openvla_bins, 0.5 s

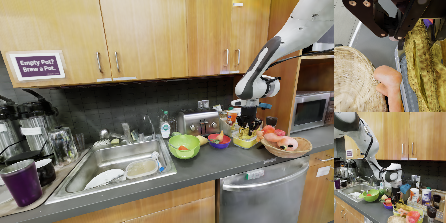R 483 129 688, 8 98 20, -35 -16 92, 34. Camera 409, -8 -98 -21

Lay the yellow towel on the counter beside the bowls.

126 102 123 128 128 128 0
